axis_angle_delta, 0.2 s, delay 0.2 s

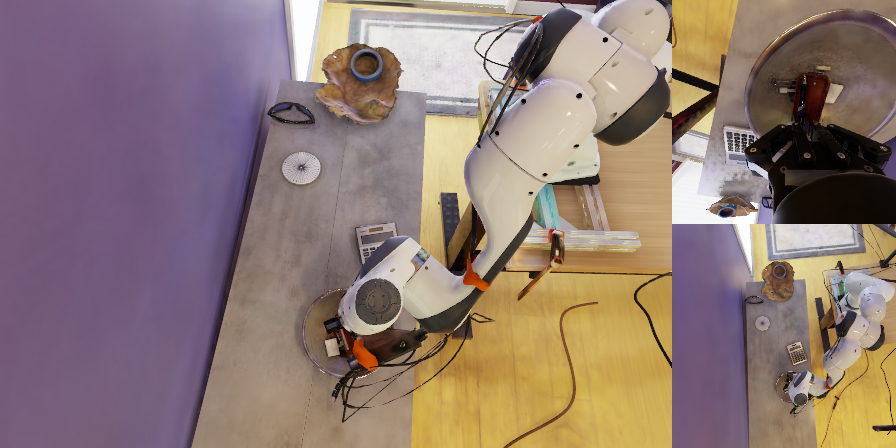R 472 445 53, 9 -20 -98, 90 43 -1, 14. Camera 502 736 1058, 1 -46 -89, -100 -3 1

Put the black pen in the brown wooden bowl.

position: 0.1 -0.6 2.1; rotation: 0.68 -0.11 0.73 0.8; gripper: 0.0
